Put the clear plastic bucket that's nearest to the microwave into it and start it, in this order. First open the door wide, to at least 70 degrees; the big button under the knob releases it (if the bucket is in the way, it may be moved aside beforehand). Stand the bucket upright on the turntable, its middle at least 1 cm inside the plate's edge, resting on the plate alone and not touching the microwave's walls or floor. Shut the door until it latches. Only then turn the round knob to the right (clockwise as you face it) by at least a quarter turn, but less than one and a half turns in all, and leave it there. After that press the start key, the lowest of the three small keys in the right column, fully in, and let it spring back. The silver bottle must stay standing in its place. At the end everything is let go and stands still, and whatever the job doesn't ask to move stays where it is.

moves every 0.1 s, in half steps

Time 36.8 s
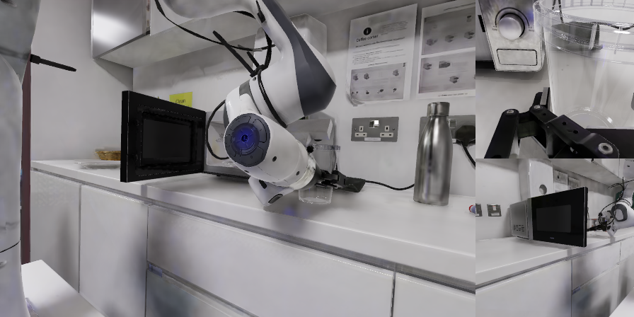C502 R551519402555526579582500443088e441410342

hold
hold
hold
hold
R500498500500500500460
R500500500500500500460
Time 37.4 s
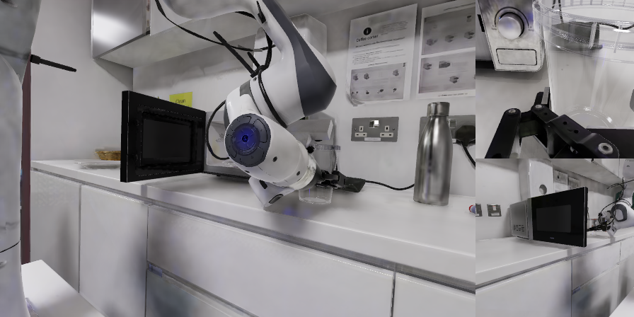C502 R551519402555526579582499443084e441411342

R500500500500500500460
R498500500500500500460
R498500500500500500460
R498500500500500500460
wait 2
R492486506
R484474513502498500490
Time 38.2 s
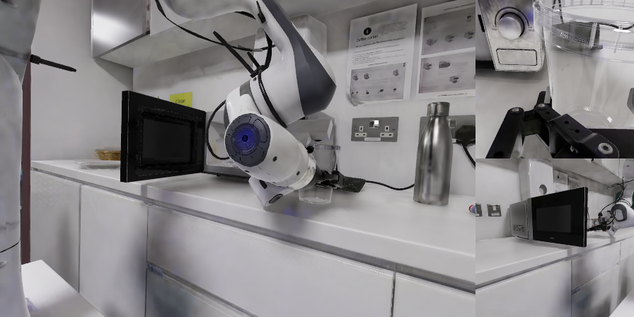C502 R551519403555526579582499443082e440410342

R465452524502494500490
R448432534502490500490
R420428538502486500490
R398432538501482502490
R374444534503480503490
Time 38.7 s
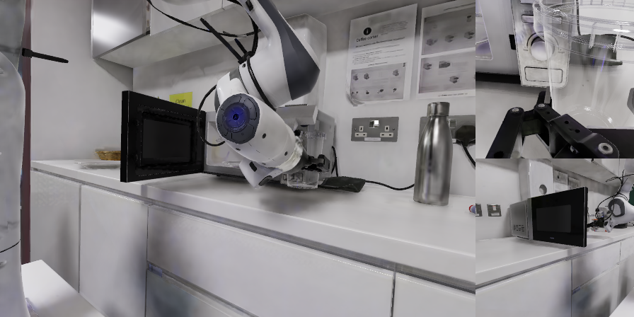C502 R542510410551526582585498447082e433407337

R360452532503478503490
R359460534503478503490
R366464540501478502490
R378468551502478500490
R385470562502478500490
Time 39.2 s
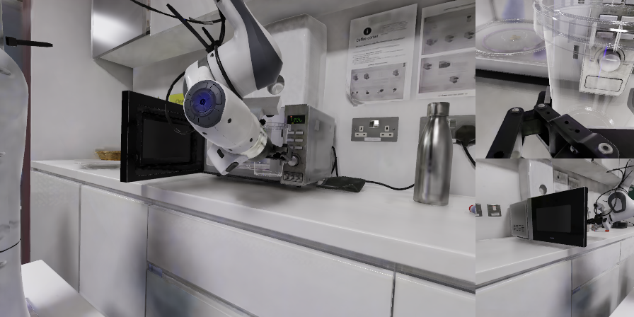C502 R523506419542526587590500457082e423405329

R396476575502478500490
R404480587502480500490
R418482597502482500490
R427486601500484500490
R448488592500488500490
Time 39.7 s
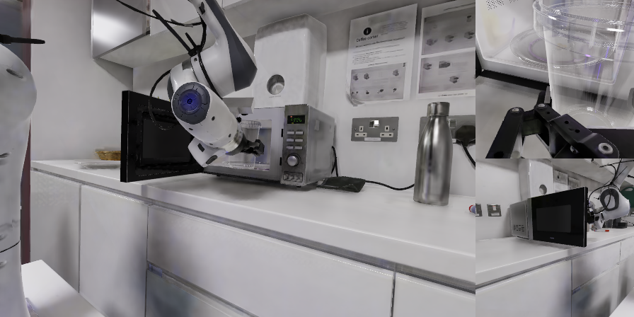C502 R504503438529526592595501470082e420405329

R465492582500490500490
R481498567500492498490
R490502555499494498490
R495504542
R497502534
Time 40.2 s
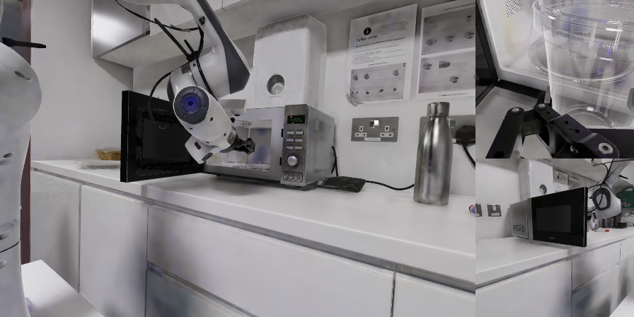C502 R498502449524526594597501475082e421405334

R500500523
R503500513
R504500507
R505500505
R505498505
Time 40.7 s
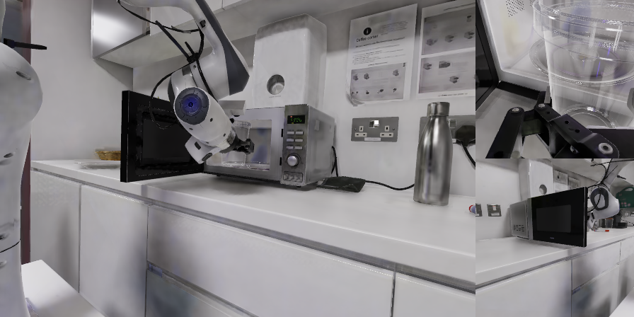C502 R498502450524526593597501475082e421405335

R505498505
R503498505
R503500503
hold
hold
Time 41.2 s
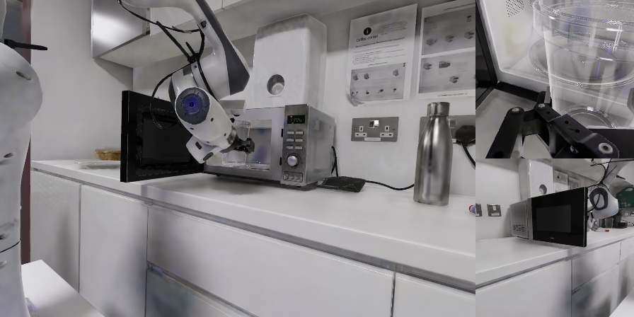C502 R498502451524526593597499475082e422405335

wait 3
R505500512
R508500525
R515500545
R520502561
R523506572
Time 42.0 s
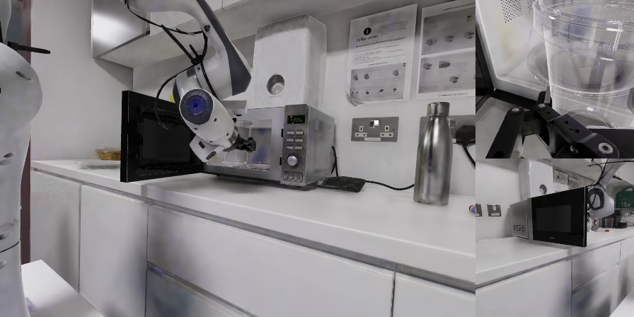C502 R500501456525525594597499475082e423406338

R525508579
R525510581
R525510581
R525510581
R525508581
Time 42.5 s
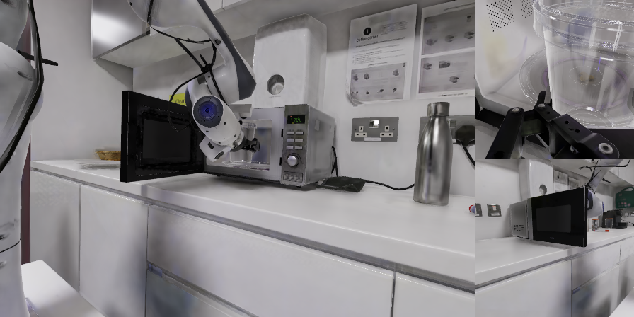C502 R505501470525525594597498475082e429409350

R525508581
R525506581
R525510579
R524512574500500506490
R520520561500500506490
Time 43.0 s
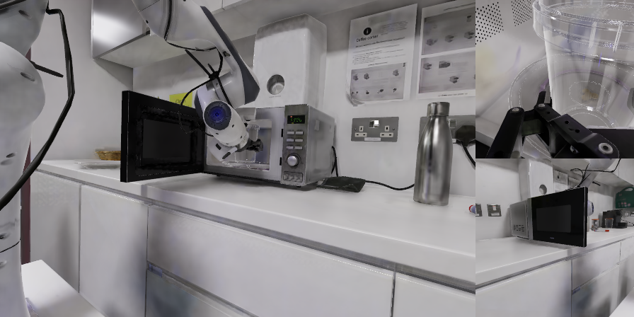C502 R509502483525525594597497475082e433413359

R516528550500500506490
R510532534499500506490
R507530520499500506490
R503520513
R500510508
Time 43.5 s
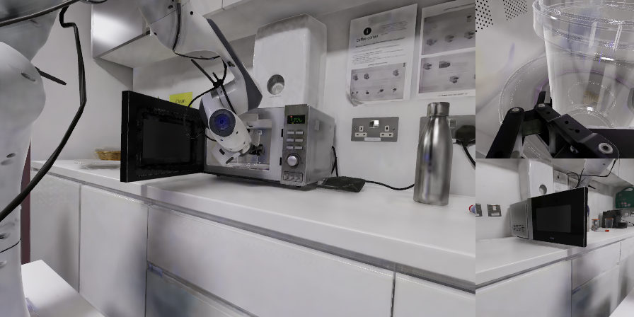C502 R511505488524525594597498475082e436416364

R497510503
R498510501
R498510501
R498510501
R498510501
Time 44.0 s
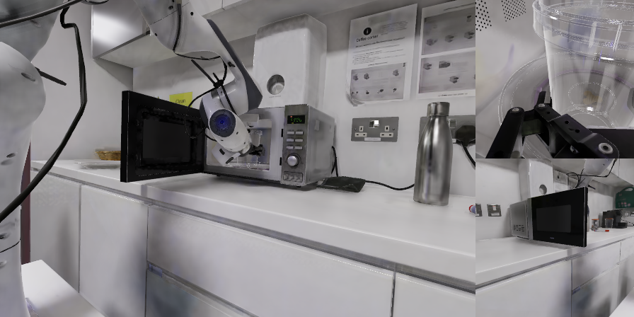C502 R511506489524525594597499475082e436417364

R496510501
R496510501
R496510499
R496508499
R496508499
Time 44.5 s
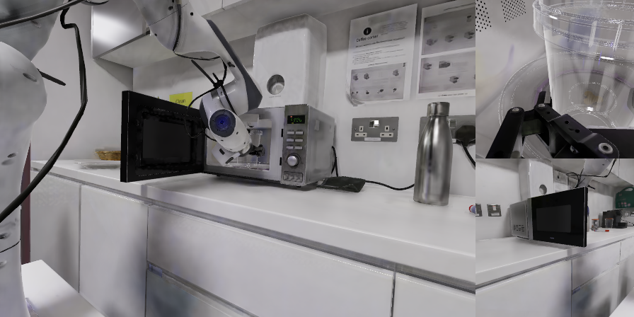C502 R511506489524525594597500475082e436417365

R496508499498498501514
R498508500500498502507
R496508499498498501507
R498506500
R497490487500500498500
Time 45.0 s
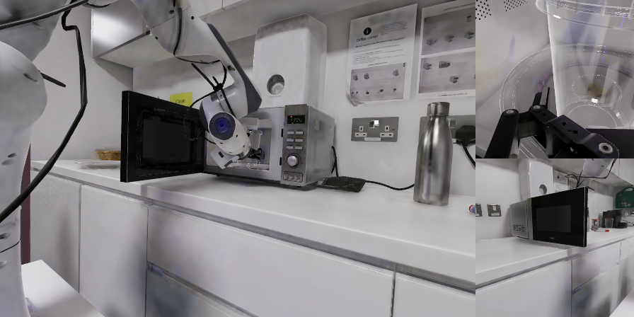C502 R510509489524527593597501475089e436417365

R499476473
R495470455
R489468439
R474462400
R463456371505498497500
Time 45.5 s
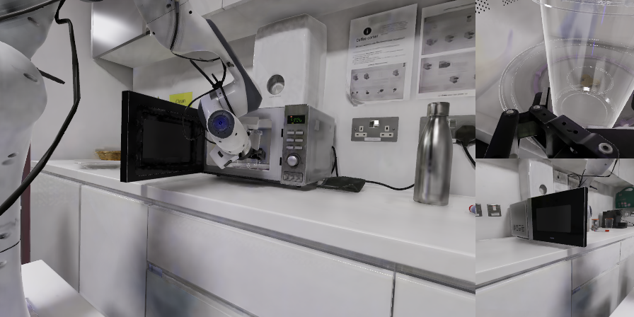C502 R510510484525529593597500474089e435416363

R455442346505498497500
R447428334505496497500
R446420348505496497500
R445418366504496499500
R450426396504496499500
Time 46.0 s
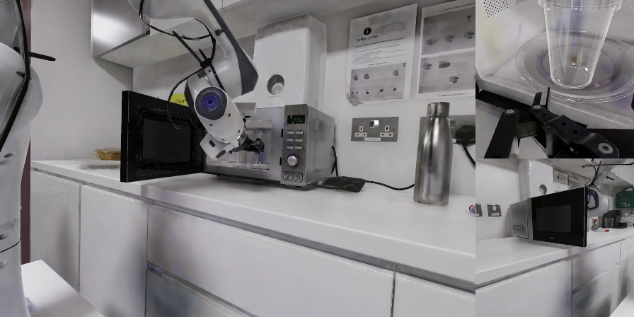C502 R505502458524531592597500475089e426407343

R458438415
R465452435502496500500
R472462448
R481470462
R487476472
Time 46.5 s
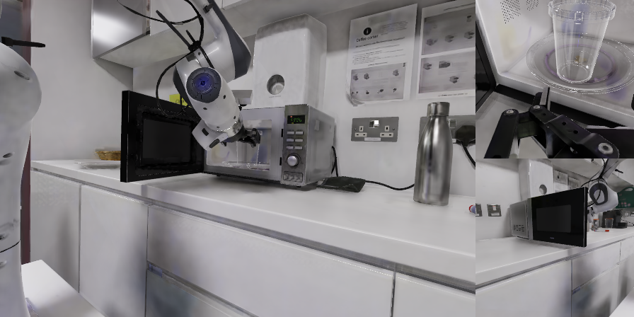C502 R501497450522531592597500477089e420405333

R489480479
R492482483
R492482483
R493482486
R492486490
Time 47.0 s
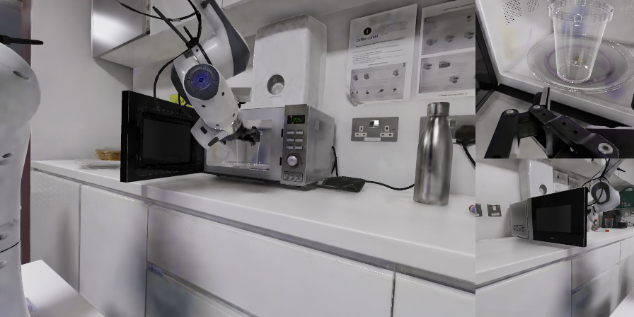C502 R501496448522531592597500477089e419405331

R493490494
R496496501
R497500503
R501504504
R501504504
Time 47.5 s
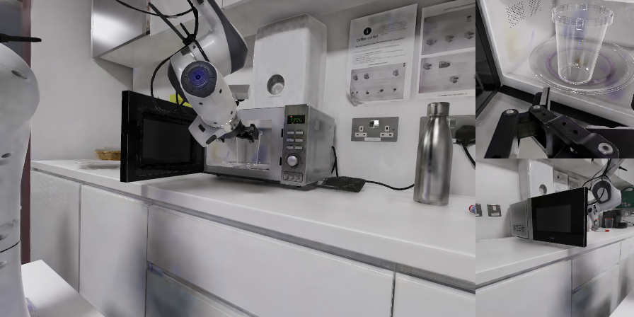C502 R500494447522530593597500477089e417404329

R503504503
R503504503
R503504503
R503504505
R503504505
R503504505
R503502503
R503500503
R503498503
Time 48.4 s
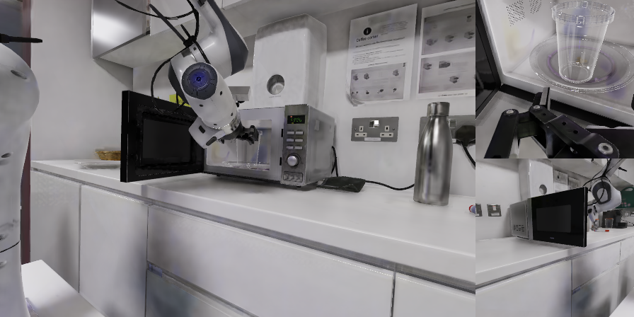C502 R500495447522530593597500477089e418404329

R503496503
R503496503
hold
hold
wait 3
R488488491498496500460
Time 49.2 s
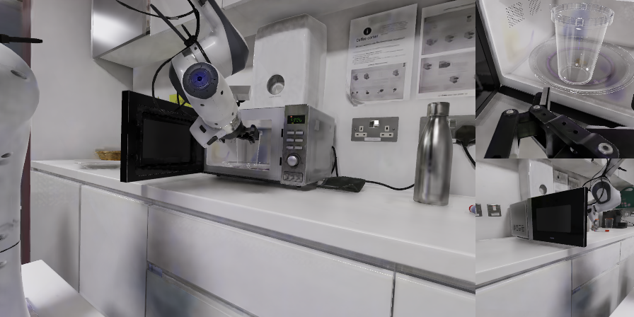C502 R500494448522530593597500477089e418404330

R475472483498490500460
R448440468496478501460
R424408450498470501460
R399384435498464501460
R379372424498460501460
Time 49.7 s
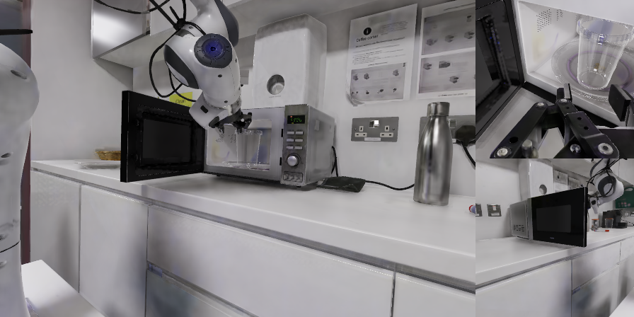C502 R494486446508535593600499492048e413404322

R367376421498460501460
R364386424495462503463
R366404433495466503472
R371416440493468502482
R378432452492472500491
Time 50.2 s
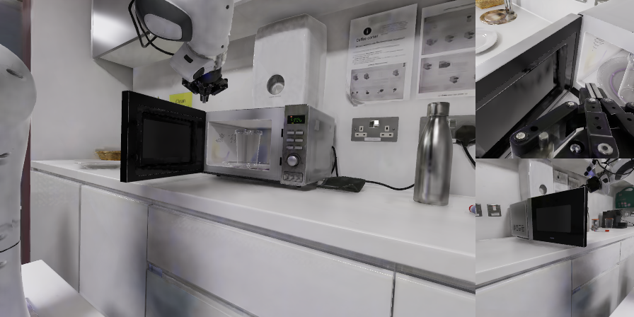C502 R473464436485540591599499517000e398411300

R384442462488476499500
R389454474486480498500
R393460481486484498500
R401470491486488497500
R406476497484492496500
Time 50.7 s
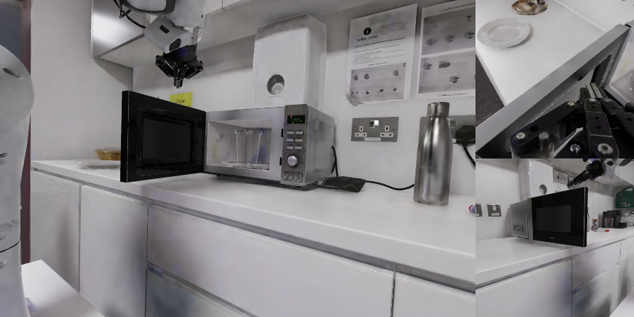C502 R452455433474549583595499530000e388417292

R407486509483496496500
R407494518483500496500
R399502530479504495500
R395508539475508492500
R402510545475510492500
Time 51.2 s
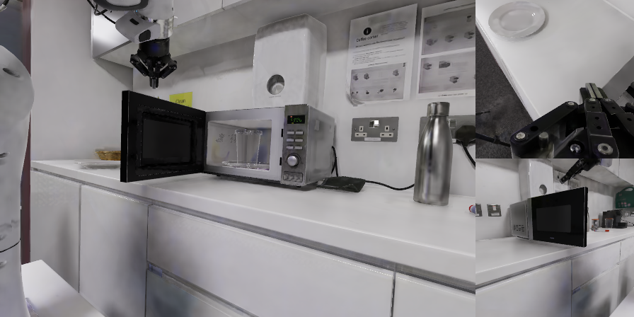C502 R432456439476562575595501530000e382420291

R408510545475512492500
R429516536481510493500
R449522528485508494500
R473538516491508496500
R488554507494506499500
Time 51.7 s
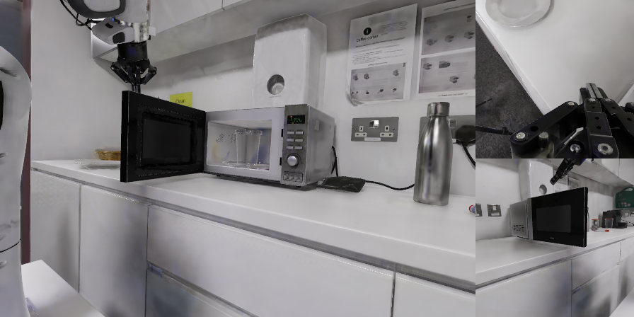C502 R419461445482572567597500526000e377421294

R503562495498506500500
R512564485502506500500
R524548469504508501500e480522481
R529532458506510501500e472532470
R552514435508516500500
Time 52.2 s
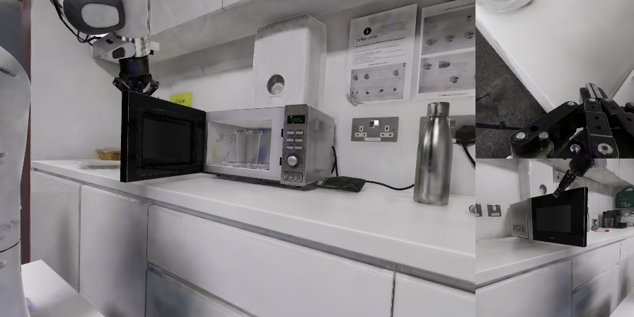C502 R423472442486574565598501520000e376421294

R576502412509522498500
R600500399509528498500
R611504394504534499500
R618506402502536500500
R623508414502540500500
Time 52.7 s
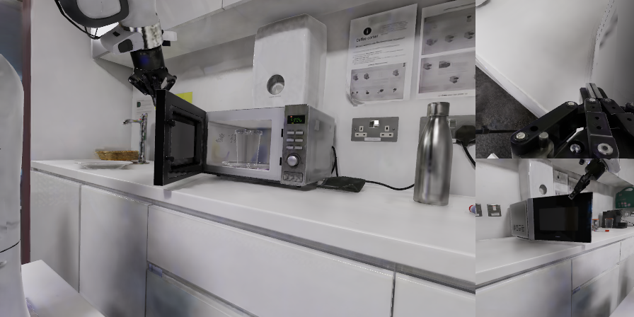C502 R444472427501572569600499500000e368428292

R629506430501536502500e459510541
R634506443501532502500e481484557
R645506458502520500500
R653508475500510500500
R658512497502500499500
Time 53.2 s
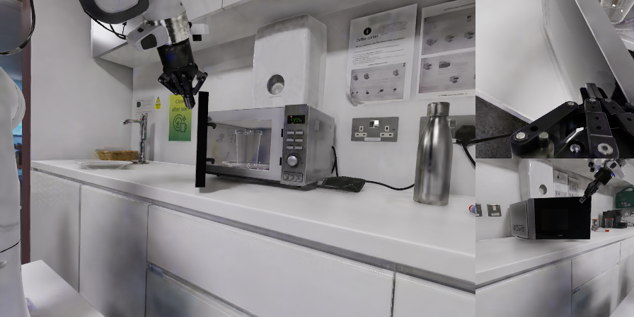C502 R470473417514572568598500481000e366425301

R663518517
R658524534508494500500
R652526545513494499500
R637524555521494497500
R623522560528494495500
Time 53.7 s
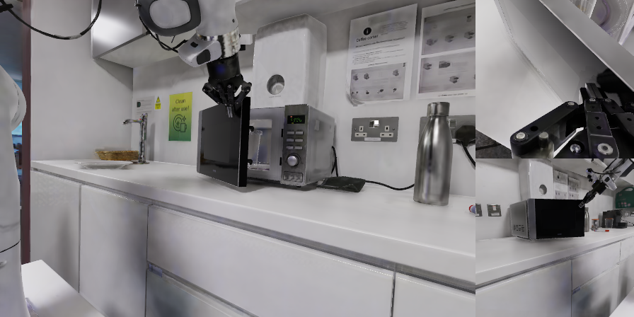C502 R496477420514568572598501481000e388410313

R606518564533496494500
R596514561535498492500
R587512557535502490500
R579512553534506488500
R570512549533510486500
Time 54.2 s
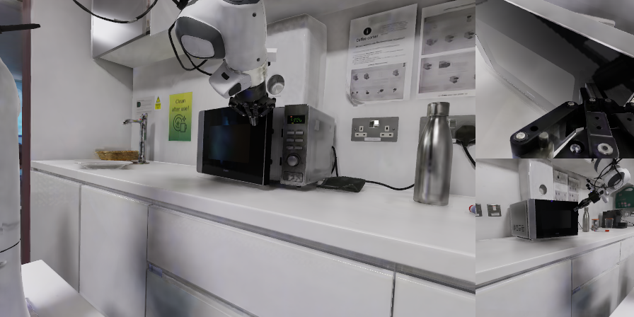C502 R512481429516550585598503480000e407405322

R563512545533514486500
R554510540526516488500
R547508535519518488500
R541502533513520491500
R535500534506524491500
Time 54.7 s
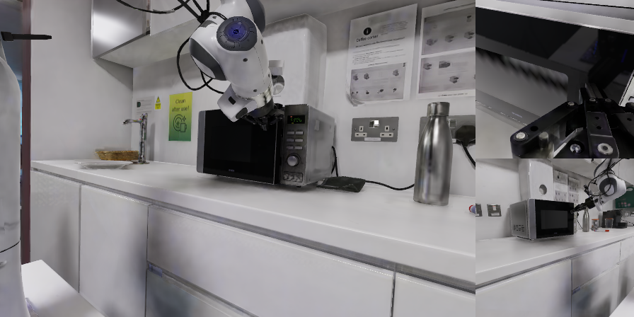C502 R521483436528536589595502470000e415404328

R531498533504524493500
R527498534501524494500
R526498536500522494500
R529498538499518496500
R529498538499514496500
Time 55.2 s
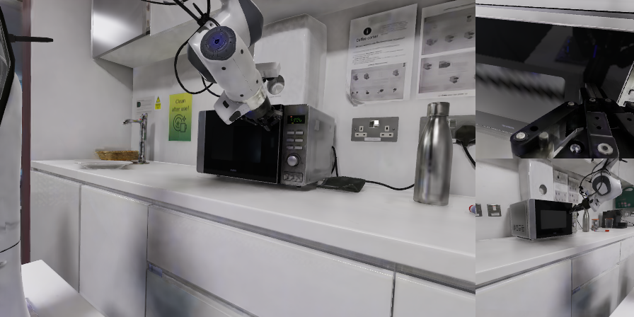C502 R523483438539535585591502458000e416404330

R529498538499512496500
R528498538499508496500
R526498536499506496500
R525498533
R523498531
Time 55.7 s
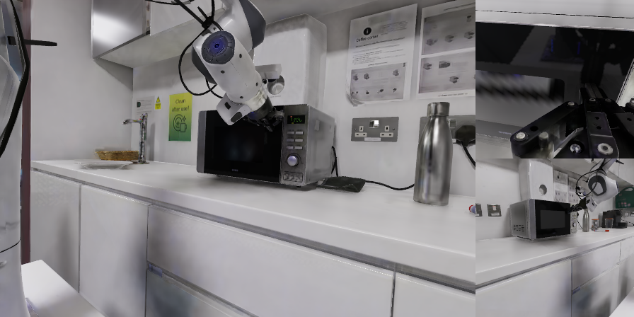C502 R525483442542535583589502454000e419405334

R522498528
R521498530
R525498533
R526498537
R526498537
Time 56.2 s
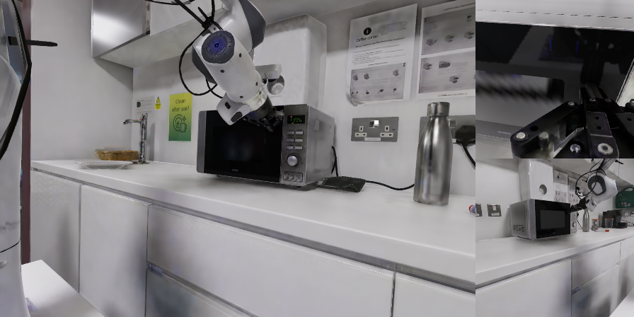C502 R526483442543536583589501454000e419405334

R526498537
R526498537
R526498537
R526498537
R526498537
R526498537
R526498537
R516500518502504492500
R507504498502506490500
R496510474502508486500
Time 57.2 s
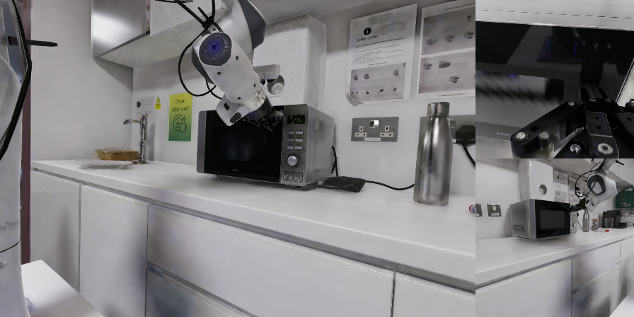C502 R526483442545534583588500452000e419405334

R486516449502508484500
R489530437502506478500
R491536432501502471500
R508552428500498459500
R525568428499496448500
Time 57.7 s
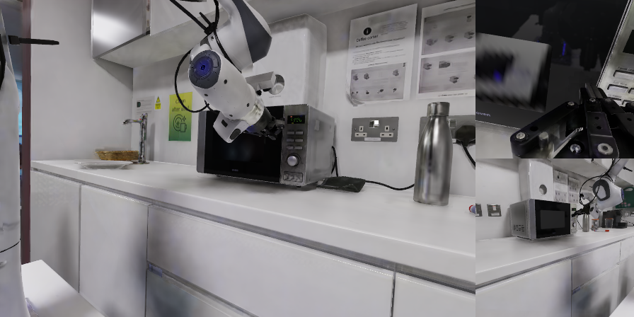C502 R527490433550527582587487452000e420405333

R533574434499498446500
R538578441498500450500
R532566456496502460500
R527552468496502466500
R519534476497502472500
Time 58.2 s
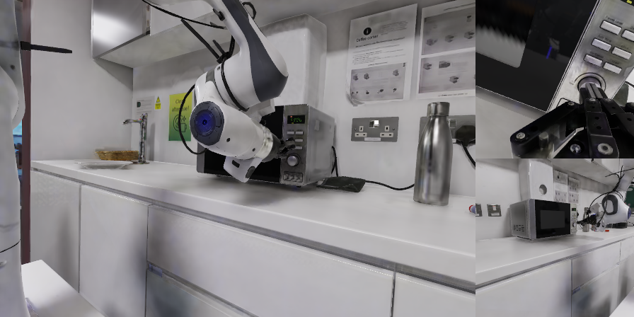C502 R533503425553514584582465454000e428406337

R516524479498504477500
R508512484498504483500
R503504486499506489500
R501500488500506492500
R501496488500506492500
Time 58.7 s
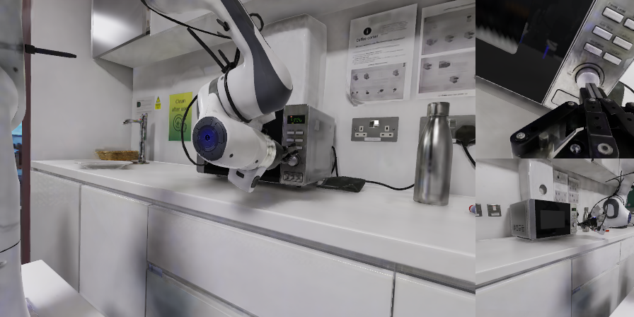C502 R535506424553512584580461455000e432407339

R499496489500506494500
R499498487500506494500
R499498489499504496500
R496498493
R497496497
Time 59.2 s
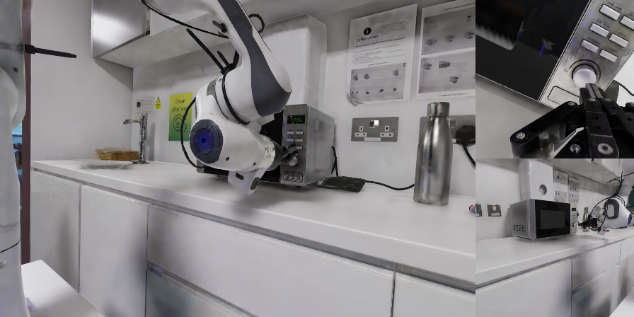C502 R535506422556511582578458453000e432407338

R496494499
R496494501
R496494501
R496496501
hold
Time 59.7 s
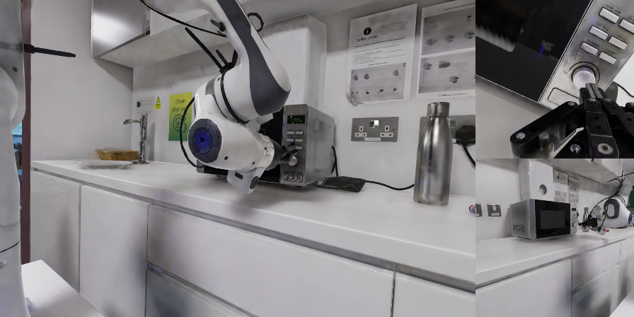C502 R535505422556510582578458453000e431407338

hold
hold
hold
hold
R509502513500500500540
R517504523500500500540
